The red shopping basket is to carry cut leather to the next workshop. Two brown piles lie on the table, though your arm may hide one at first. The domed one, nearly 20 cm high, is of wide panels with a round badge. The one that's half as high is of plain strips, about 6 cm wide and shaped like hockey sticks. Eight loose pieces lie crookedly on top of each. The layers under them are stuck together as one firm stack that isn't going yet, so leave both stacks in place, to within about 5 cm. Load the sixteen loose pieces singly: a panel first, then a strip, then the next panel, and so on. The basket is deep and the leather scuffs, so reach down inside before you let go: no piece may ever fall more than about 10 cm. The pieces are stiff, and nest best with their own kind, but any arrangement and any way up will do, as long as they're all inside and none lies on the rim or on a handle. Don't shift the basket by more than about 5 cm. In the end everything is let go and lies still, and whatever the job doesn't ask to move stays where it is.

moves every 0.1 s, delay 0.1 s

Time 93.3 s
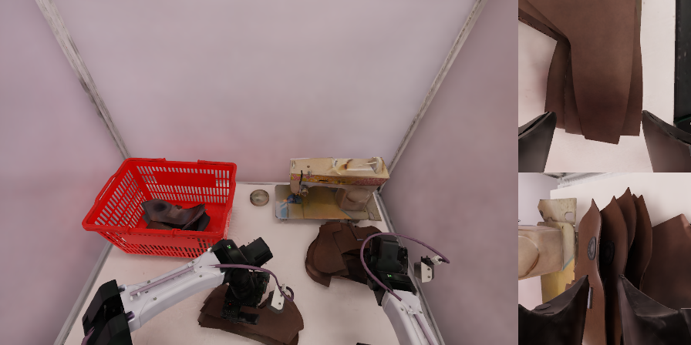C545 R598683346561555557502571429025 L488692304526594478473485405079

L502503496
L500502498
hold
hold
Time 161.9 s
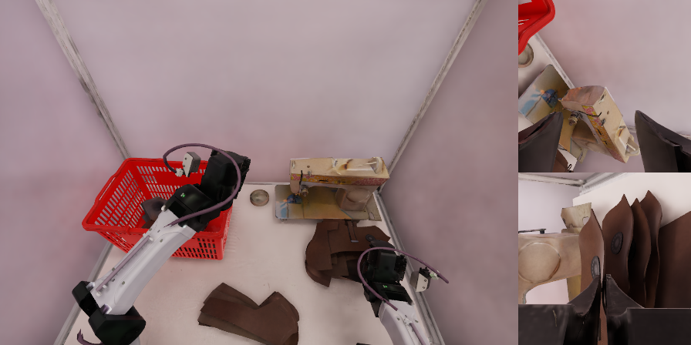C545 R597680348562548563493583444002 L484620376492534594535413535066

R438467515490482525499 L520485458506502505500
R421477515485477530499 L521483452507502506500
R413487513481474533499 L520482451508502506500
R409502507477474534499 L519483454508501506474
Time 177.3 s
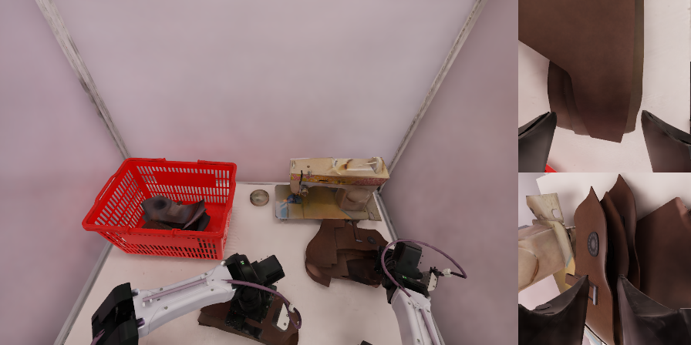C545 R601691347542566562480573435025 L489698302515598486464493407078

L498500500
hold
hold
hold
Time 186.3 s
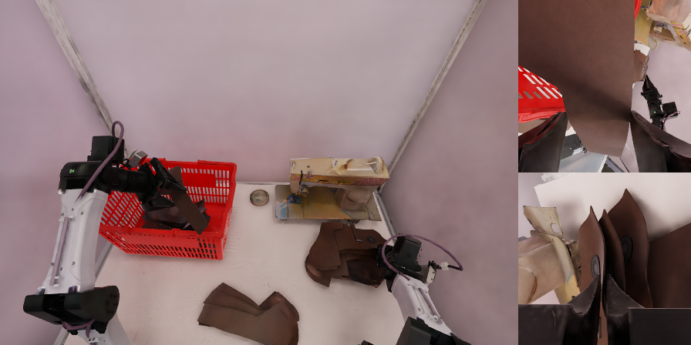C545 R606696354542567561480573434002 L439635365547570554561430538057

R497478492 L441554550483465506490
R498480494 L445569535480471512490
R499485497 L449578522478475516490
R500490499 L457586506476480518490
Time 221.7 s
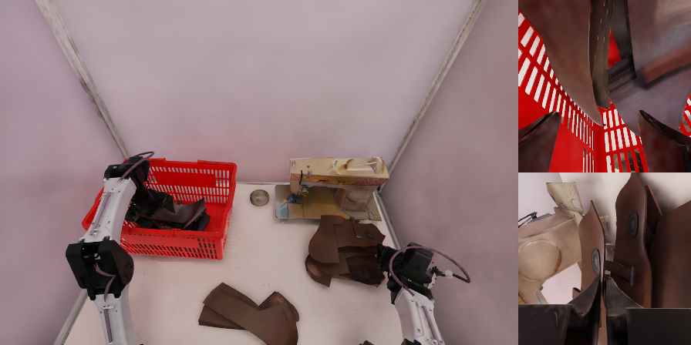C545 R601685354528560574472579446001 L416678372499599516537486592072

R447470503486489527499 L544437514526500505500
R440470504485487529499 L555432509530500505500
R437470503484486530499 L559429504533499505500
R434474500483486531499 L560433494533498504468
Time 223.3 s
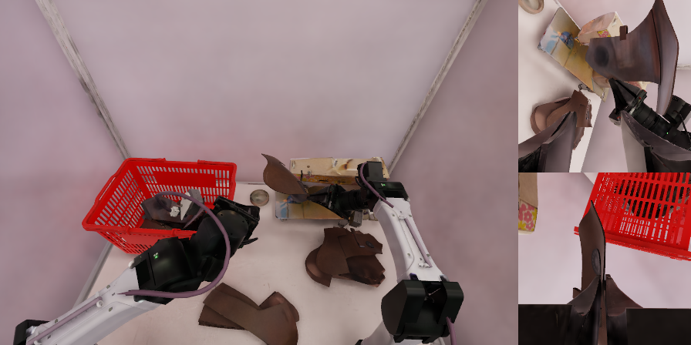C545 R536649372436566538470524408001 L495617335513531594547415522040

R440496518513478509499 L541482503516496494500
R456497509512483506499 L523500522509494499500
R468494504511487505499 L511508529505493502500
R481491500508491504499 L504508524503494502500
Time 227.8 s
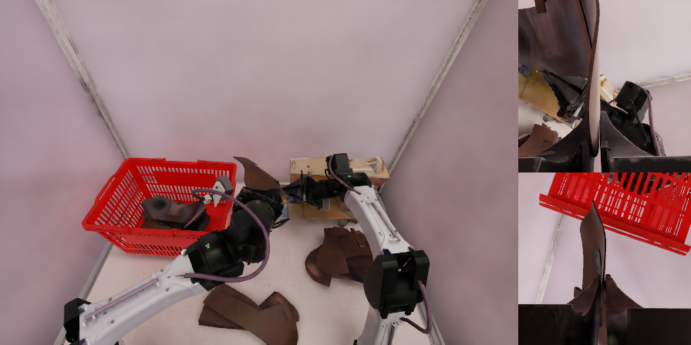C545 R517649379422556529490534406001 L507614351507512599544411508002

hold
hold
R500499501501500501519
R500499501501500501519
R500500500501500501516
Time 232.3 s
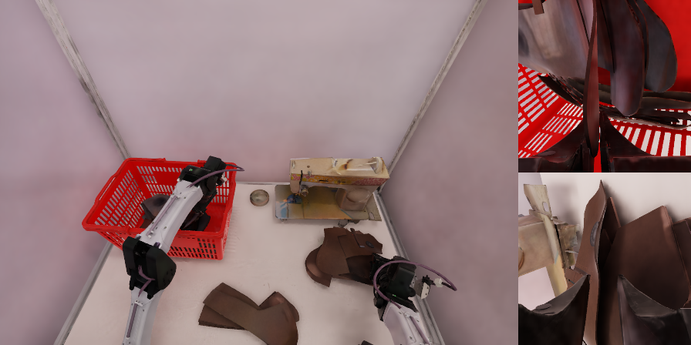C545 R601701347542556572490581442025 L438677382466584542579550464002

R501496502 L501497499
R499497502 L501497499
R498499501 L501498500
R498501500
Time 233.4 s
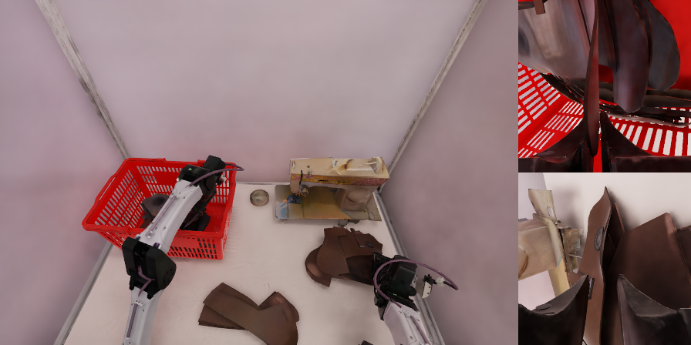C545 R602700347543555571491581443025 L438676382465584542579550464018

hold
hold
hold
hold
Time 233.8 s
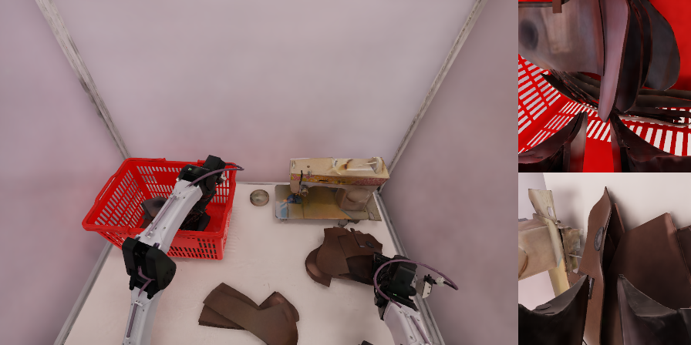C545 R602700347543555571491581443025 L438676382466584542579550464019

L507485492502500499500
L514469485505500498500
L524449468507508497500
L531433454508515497500
L536423438507526497500
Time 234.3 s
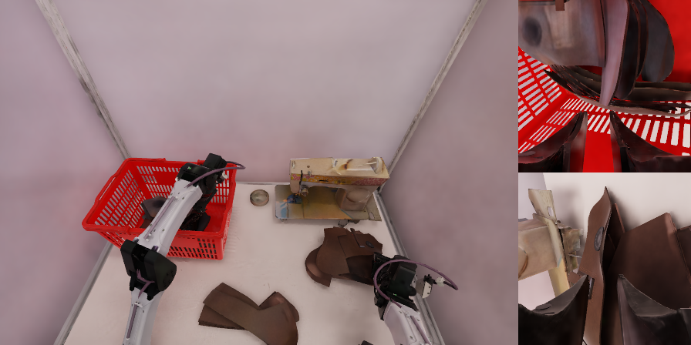C545 R602700347543555571491581443025 L440670379468583545578550463019

L537419433506533497500
L538442428500538498500
L540466427495540500500
L543499426488541504540
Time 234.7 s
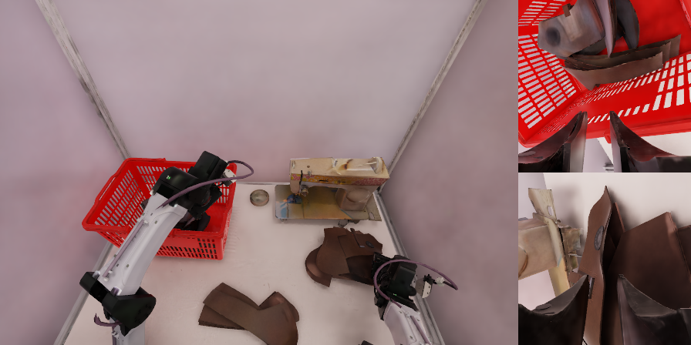C545 R602700347543555571491581443025 L453643356491579561564551443019

L545517427485542505540
L546534430483541506540
L546542433483541505527
L547552439483541504522
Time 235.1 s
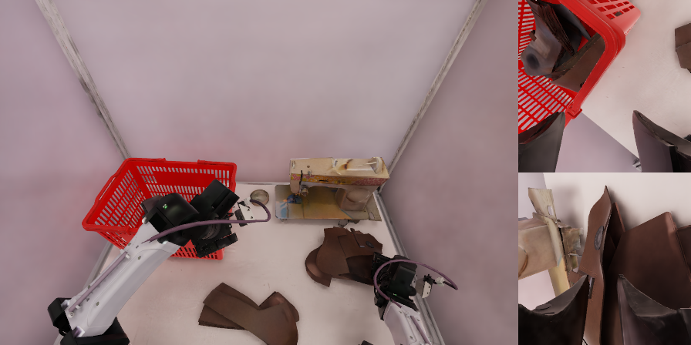C545 R602700347543555571491581443025 L465649333507588547531543415073

L550558446484541502510
L551566452484540501500
L553571455484540500500
L552576458485540499500
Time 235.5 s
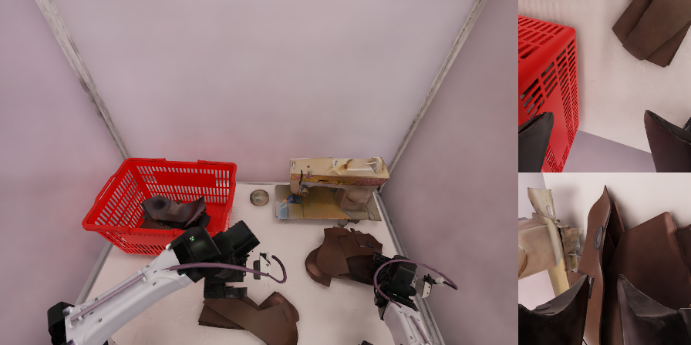C545 R602700347543555571491581442025 L475666319513595529498530405084

L551579459486539498500
L542579466488532498500
L534578472489525500500
L522564482492515500500
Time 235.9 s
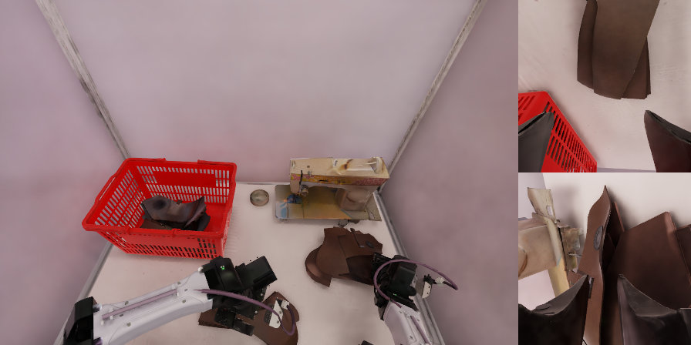C545 R602700347543555571491581442025 L486691306515598509463515408084

L514549488494509500500
L510530492496505499500
L508519493497504498500
L506514492496504499500
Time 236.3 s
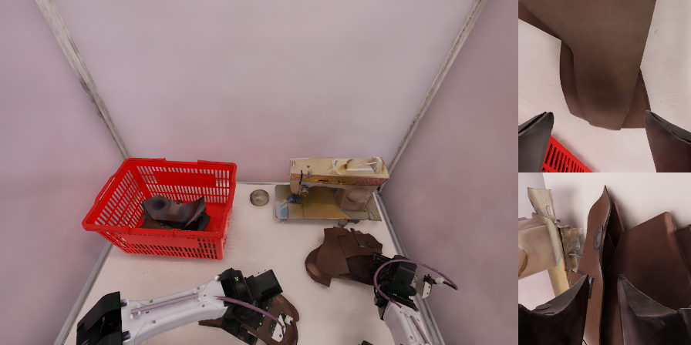C545 R602700347543555571491581442025 L488700305516598507458513410084

L503514491496503500500
L501513490496503501500
L500513490496503501500
L499512491496503502500
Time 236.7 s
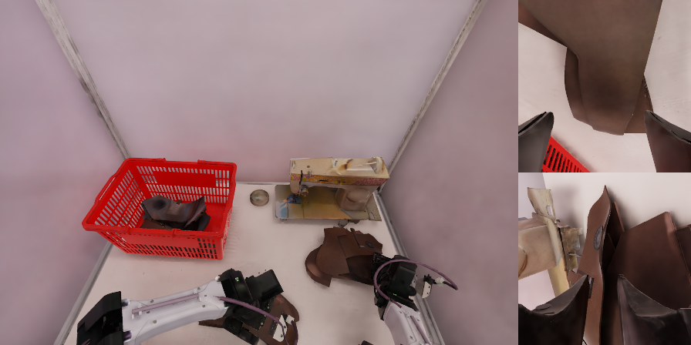C545 R602700347543555571491581442025 L489701305517598506457513411084

L500508494497502501500
L501504497
hold
hold
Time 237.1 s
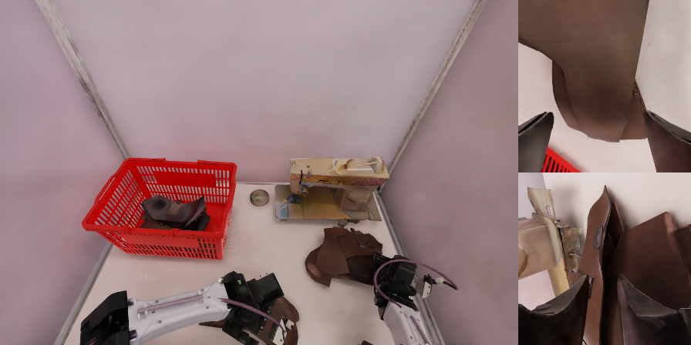C545 R602700347543555571491581442025 L489703303516599503455510411084

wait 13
L501501501499501499500
L502502501498502497500
L501504501497503497500
L501505501497502496500
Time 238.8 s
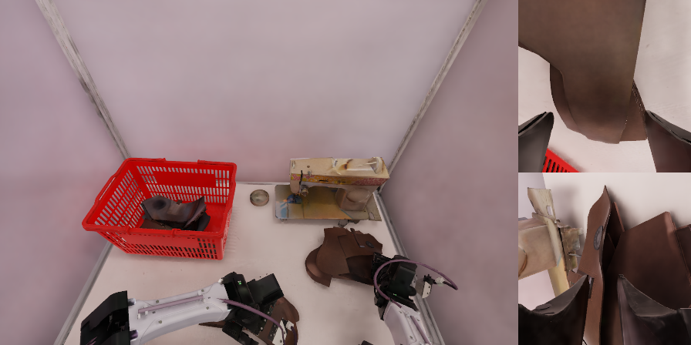C545 R602700347543555571491581442025 L489704303516599502454509412084

L501503503497501496500
L501501505498500496500
L503500506499500496500
L504500505499500496500
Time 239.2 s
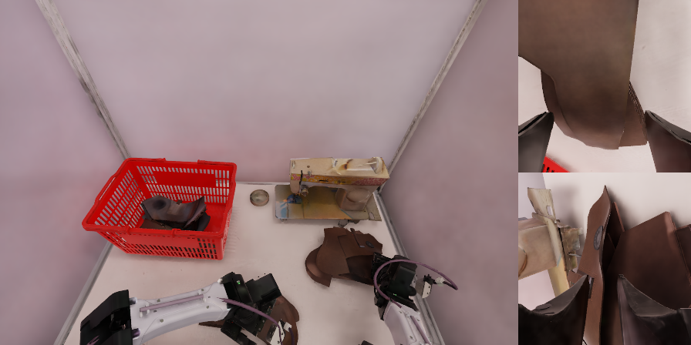C545 R602700347543555571491581442025 L488706302517599499453507412084

L504502504500500496500
L503502503500499497500
L503503503
L503502503
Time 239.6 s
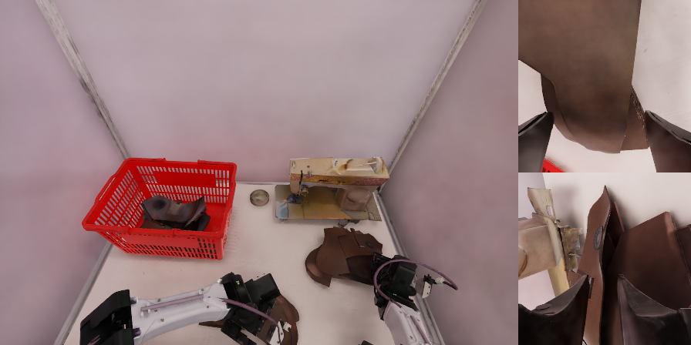C545 R602700347543555571491581442025 L489707303518598499452508412084

L503502503
L502503502499499499500
L502502502
L502501503
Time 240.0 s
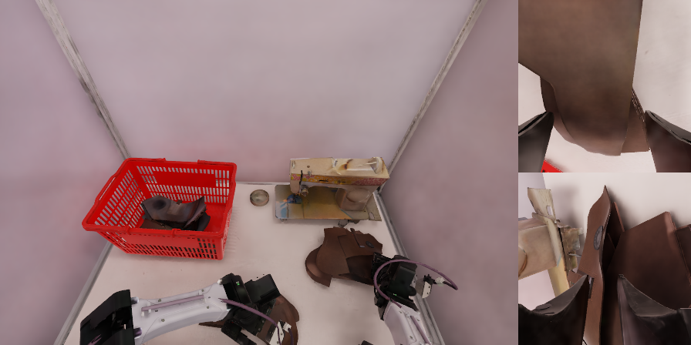C545 R602700347543555571491581442025 L489708303518598499452508412084

L502501503
L502501503
L502501503
L502501503
L502501502
L502501501
L502500501
hold
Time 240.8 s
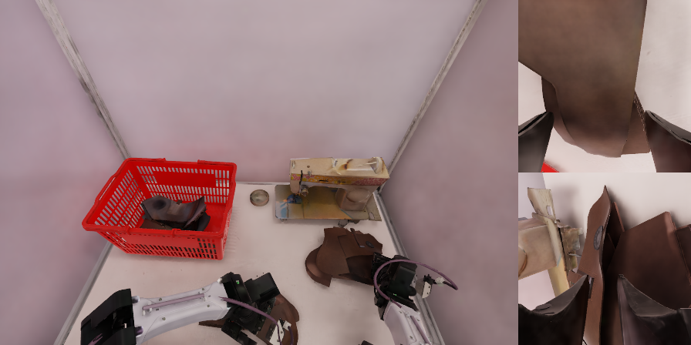C545 R602700347543555571491581442025 L489708303519598498453507412084

hold
L501498501
L501498501
L501498501
L501498501
L501498501
L501498500
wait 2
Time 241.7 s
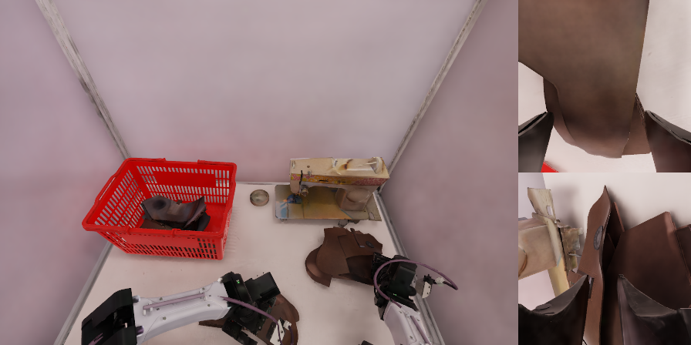C545 R602700347543555571491581442025 L489708303519598498453507412084

hold
L500499500500500500463
L500500500500500500463
L500499500500500499473
L500500500500500500486
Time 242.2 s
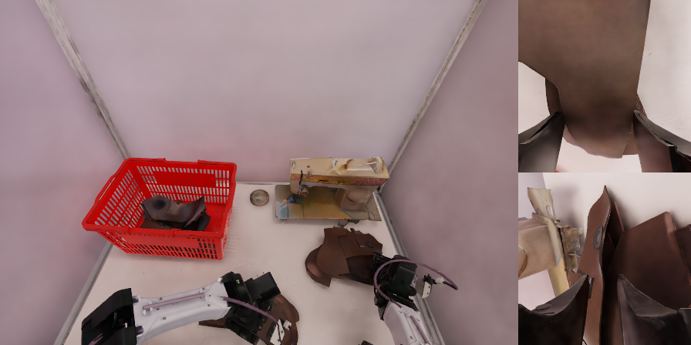C545 R602700347543555571491581442025 L489708303519598498453508412061

L500500500500500500486
L500500500500500500486
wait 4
R500502504 L495487496498499502490
R500503509500501501500 L490473492496498504490
R501504511500502500500 L488449497494489498490
R502500514502503499500 L487432502492479493490
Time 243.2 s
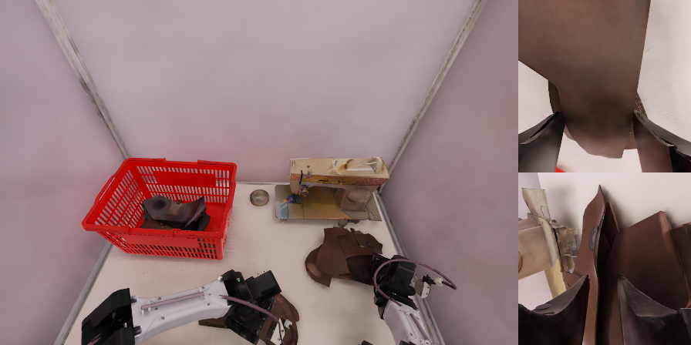C545 R601702347542558570489580441025 L489705303518598497453506412061

R505493513504503498500 L482424509491469488490
R505492510503502498500 L481422512490464485490
R505491507502502498500 L479431510488463485490
R504491506502502498500 L478439509486463485490
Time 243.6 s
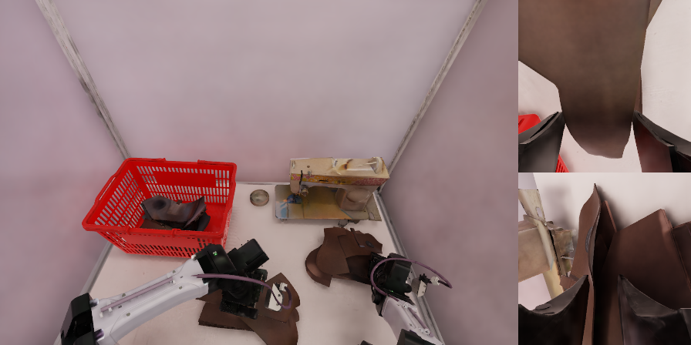C545 R601703349542558570488580441025 L486679311536593501485507401061

R506493509502502498500 L479444509485463485490
R507494511502501498500 L479445509486463484490
R509496514502501498500 L480446510486464483490
R510497515502501497500 L480447511486464483490
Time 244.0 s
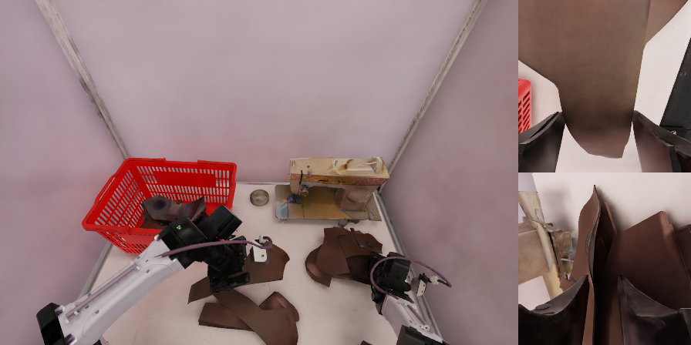C545 R601704350543558569487580441025 L481665318547588506517498402061

R511498516503501497500 L478450514486464482490
R511498517503501497500 L478454516486464482490
R511497516503501497500 L477461518485464482490
R509497514502500498500 L477464520484464482490
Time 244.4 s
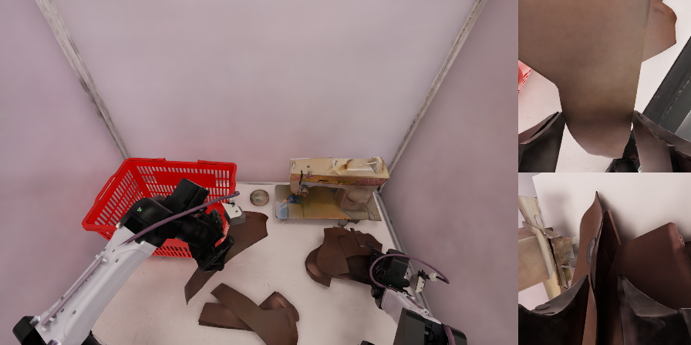C545 R603706353544558569487580441025 L473650326557580518550484415061

R507496510 L477469524483465482490
R505495507 L477473527483465482490
R503495505501499498495 L477480531481465483490
R503495505501499498495 L476484533480465482490
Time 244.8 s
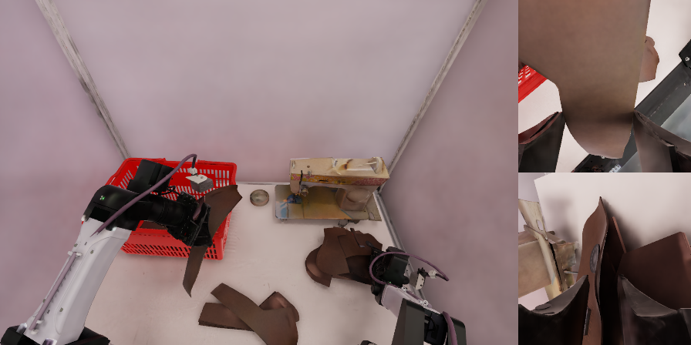C545 R604706355544557569487580442025 L463639335561573532573465441061

R503495505501499498475 L475485535481465482490
R503494505502499498479 L473486535482465481490
R502495504501499498488 L473487535482465481490
R500506497 L472488537483465481490
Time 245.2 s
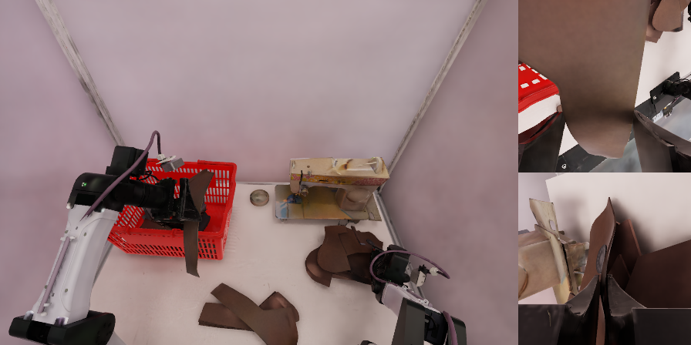C545 R605704357545554571489582444004 L453635347557569543582447477061

R500504497 L470491539483465481490
R500502498 L469494540483464481490
R499495497 L466499541483464482490
R498489495 L465503542484463483490
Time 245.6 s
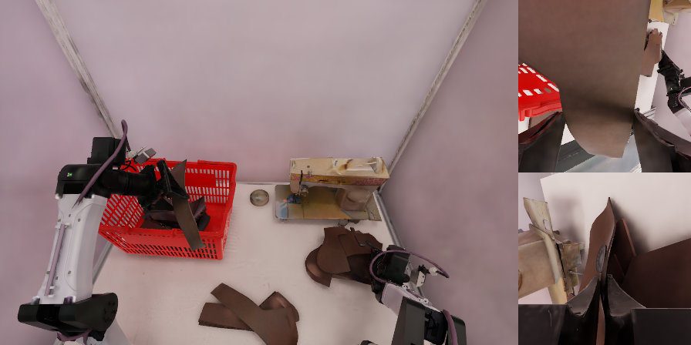C545 R605705357544555570490581443004 L442632359551568553574434514061

R497483493 L460513543484462487490
R496477493 L456522544483461491490
R498479497 L452539541481463500490
R500483501 L449554536479465506490
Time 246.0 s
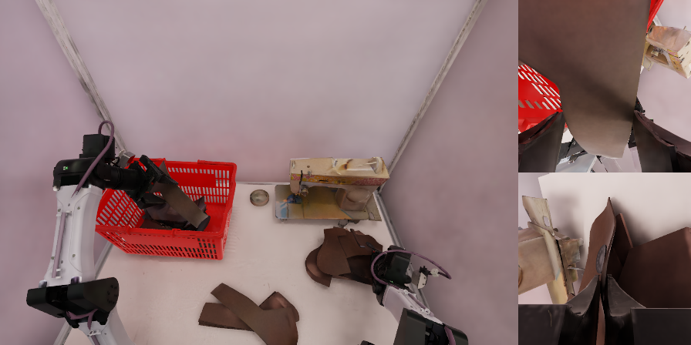C545 R604702354544557569489580441004 L431636370540572557554432549061

R500490502 L454570520474471512490
R500492502 L459579507470476516490
R501490504 L470586493467481517490
R501489504503500499497 L478590485464485518490
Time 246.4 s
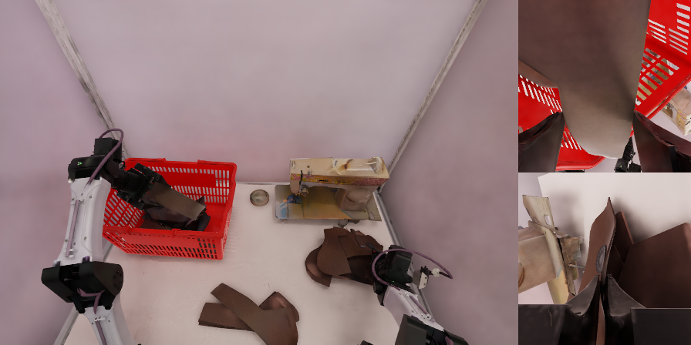C545 R604702354544558569488579440004 L417657377517588544544454577061

R501488505503500499497 L487582481467489516490
R501489504503500499497 L493569482472492514490
R501493503 L496551483479494511490
R500498501 L495538485484495509490
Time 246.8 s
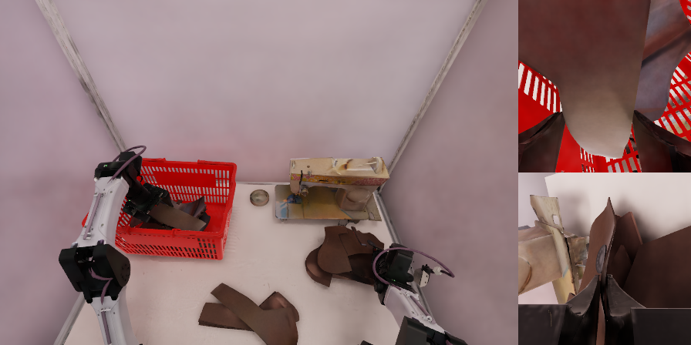C545 R604699355544556570489581442004 L415676374506598521541479589061

L495524489489496507490
L497517491492497505490
L499514492493498504490
L500513492494498503490
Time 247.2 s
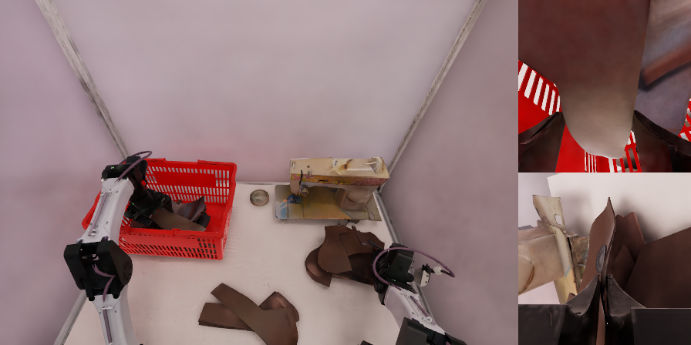C545 R604699355544556570489581442004 L414680372501599515540486591061

L500512492494498503490
L500512493494498503490
L500508495496499503490
L500506496497499502490
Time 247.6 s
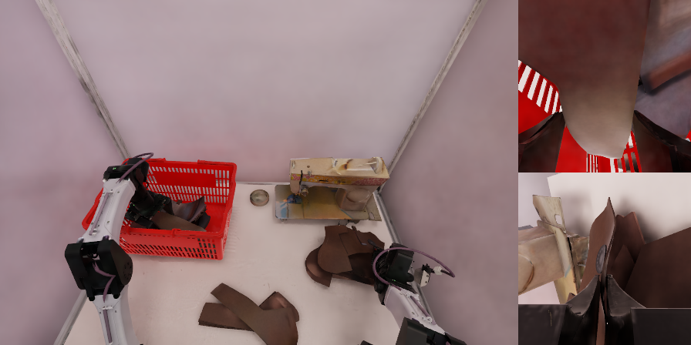C545 R604699355544556570489581442004 L414682371499599512539489591061

L500505497497500501490
L499503498
hold
hold
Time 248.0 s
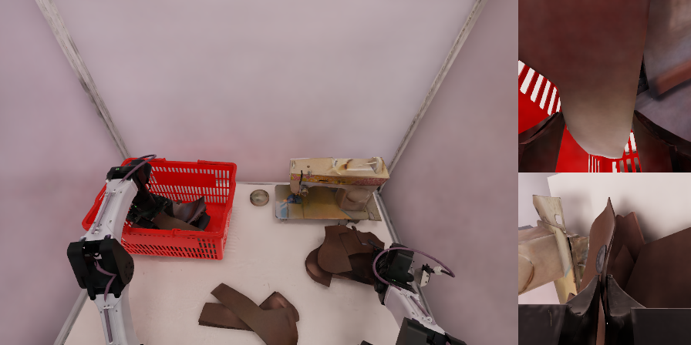C545 R604699355544556570489581442004 L414684370498600509539493592061

L500496501
L500496501
L500496502
L500496502
L500496502
L500498502
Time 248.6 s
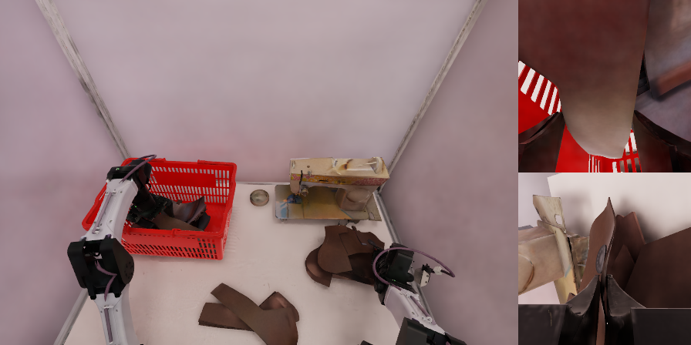C545 R604699355544556570489581442004 L414684370498600508539493592061

hold
hold
hold
hold
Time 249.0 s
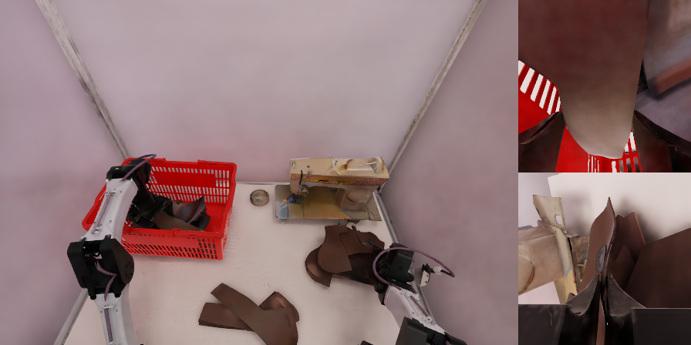C545 R604699355544556570489581442004 L414684370498600509539492592061

hold
L501500500500500500514
L500500500500500500510
L500500500500500500509
hold
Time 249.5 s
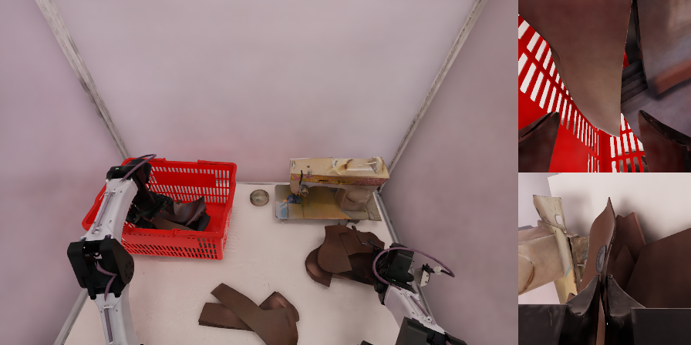C545 R604699355544556570489581442004 L414684370498600509539492592072

hold
hold
R490495496495499506497 L500485499503499500500
R480489493489498512497 L500471499506499501500
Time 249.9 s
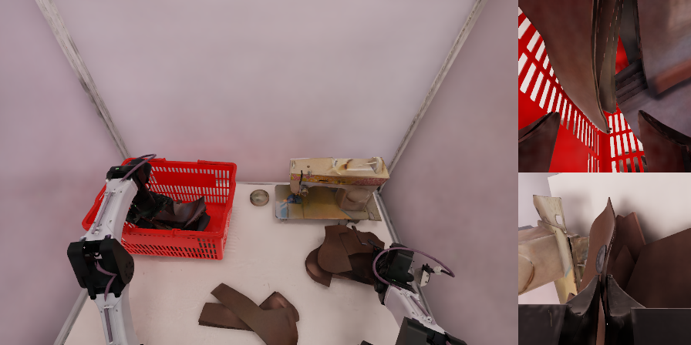C545 R604699355544556570489581442004 L414683370498600509539492592071

R471475496487496516497 L509458505512499502500
R464460501488493517497 L519450509517500503500
R455460501487491521497 L534443510521500505500
R448468497483490524497 L545434510526500507500
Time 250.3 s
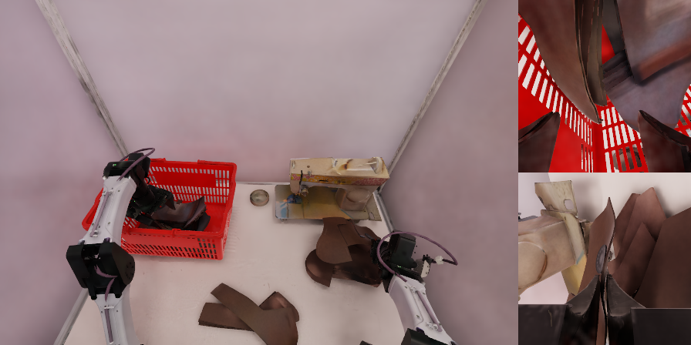C545 R599688358537564568483576437004 L417676373497599517540485591071

R440473496481488527497 L555427505530500508500
R435476496479487529497 L560424499533499507500
R432478495480487530497 L563426490534498506468
R431476493481487530497 L563433483533497505468
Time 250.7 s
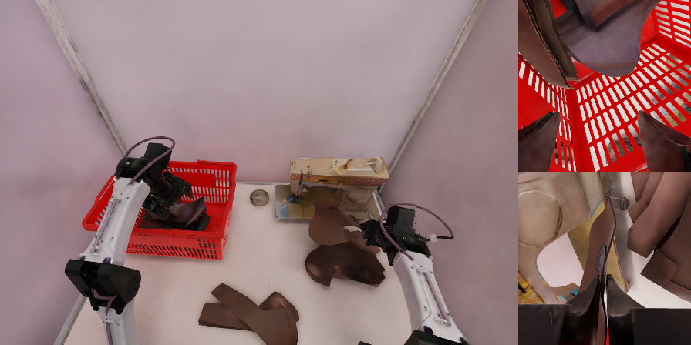C545 R583673364513577563476564427004 L440655371494590544548464580063

R431476491483488529497 L563439480533496504477
R431474491484488529497 L562443480534495503500
R431473491486488529497 L561445478536495501500
R432471492486488530497 L560444476537495499500
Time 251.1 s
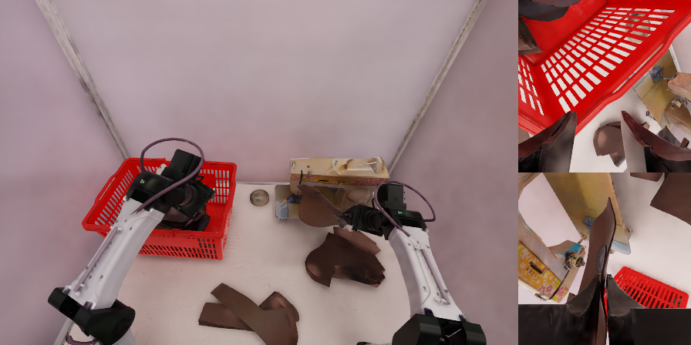C545 R565664367487582556471551419004 L464641360494574567555447564040

R432468494487488529497 L559442473539495497500
R432466495488488529497 L559439472540495495500
R432465500491487527497 L559440469540494493500
R434464503494487526497 L558441467540493492500
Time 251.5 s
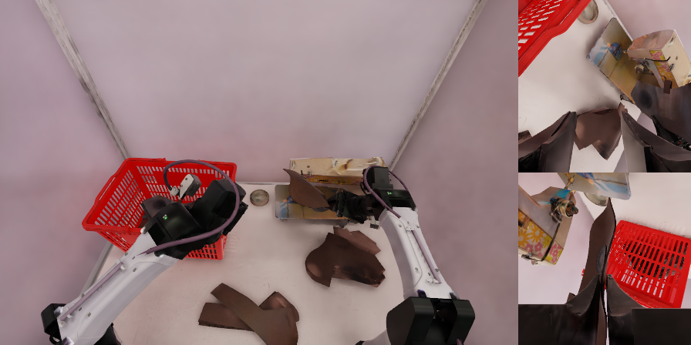C545 R550655371466579550470541414004 L486630348500553585559432543040

R434466511502484522497 L558443466537493490500
R434467517509482518497 L559446465535493489500
R437476514514480513497 L549461482526494491500
R441481512518480509497 L542481499518494494500
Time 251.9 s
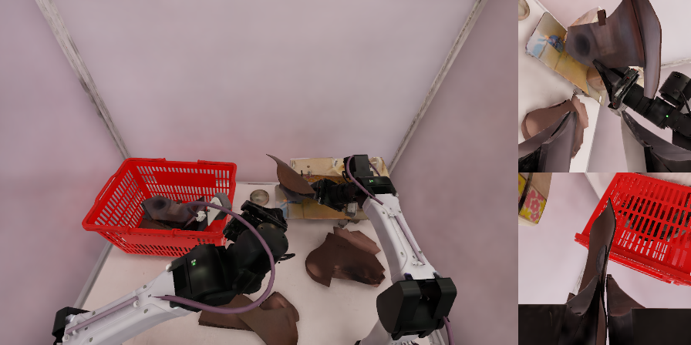C545 R529648378445569546477541412004 L510613331509519598553416512040

R456487504515484506497 L521496517510493498500
R469491499511487505497 L504501526506493499500
R482497496506491503497 L494499521503494499500
R490500494502493502497 L491498516502495499500
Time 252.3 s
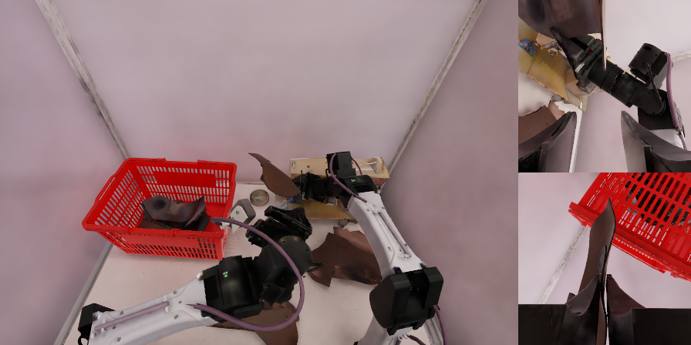C545 R519645381438561549484552416004 L516613336505512599551415508040

R492501493500494502497 L495499508502497500500
R492502492499494502497 L498500504
R492502492499494502497 L498500504
R492502491499494502497 L498501504
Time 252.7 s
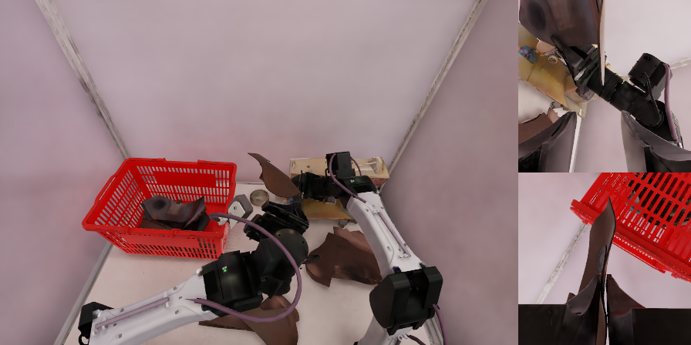C545 R519644381438560550484553417004 L516613337505512599551414508040

R493503492499494501497 L497502503
R496502494499496501497 L497501503
R498501496 L497500502
R500501498 L497498501
